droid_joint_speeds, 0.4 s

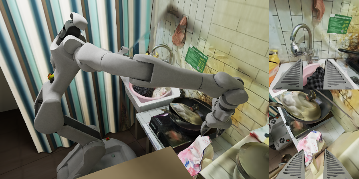R joints 86 -71 -158 -68 41 -10 71, 500 -536 305, 13 23 -97, 87 -50 0, 65. L joints 89 24 -27 -139 -32 32 -12, 522 309 306, 93 -21 -29, -22 -98 -1, 73. Base. Camera -94 -1000 1021, 32 76 -56, 92 -39 0

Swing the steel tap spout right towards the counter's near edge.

[0.00, 0.00, 0.00, 0.00, 0.00, 0.00, 0.00, 0.45, -0.29, 0.26, -0.28, 0.68, -0.14, -0.23, -0.55, 0.38, 0.000, 0.000, 0.000]
